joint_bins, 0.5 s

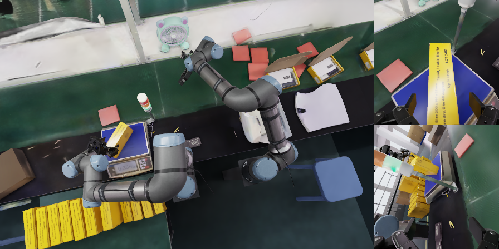R joints -69 -140 -61 -107 150 -67, 611 119 229, -59 71 -39, 54 -1 -84, 87. L joints -8 -96 -112 -85 58 128, 327 571 258, 47 -40 -79, -65 -76 0, 87. Camera 30 210 1485, 24 -6 -97, -21 -98 1

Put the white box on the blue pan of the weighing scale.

128 128 128 128 128 128 255 132 131 138 113 130 132 254
